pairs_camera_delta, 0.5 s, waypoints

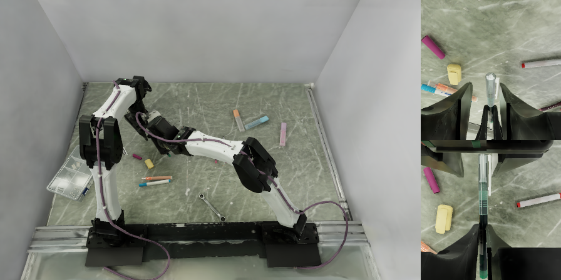R -197 21 1011, -50 -8 86, 74 -56 37, 9. L -251 -23 1037, -4 53 85, 73 -56 38, 32. Camera 968, 3 -52 -85

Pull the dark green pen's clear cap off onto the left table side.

R: position x=+0 y=+0 z=+0 grip=-9 | L: position x=+7 y=+5 z=+8 rotation rx=+0.4 ry=+0.3 rz=+0.0 grip=-1
